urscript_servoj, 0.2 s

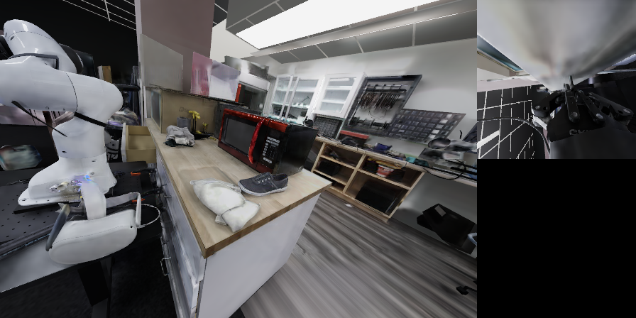R joints 113 61 -14 -110 -130 111 98, 682 -63 -119, 83 -55 -8, 2 17 -99, 10. Camera -663 -128 317, 69 -62 -36, -60 -78 19
servoj([1.9789, 1.0612, -0.2393, -1.9128, -2.2603, 1.9382, 1.7025])
rq_move(226)

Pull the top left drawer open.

servoj([2.0086, 1.0521, -0.2003, -1.8985, -2.1993, 1.9321, 1.6410])
rq_move(255)
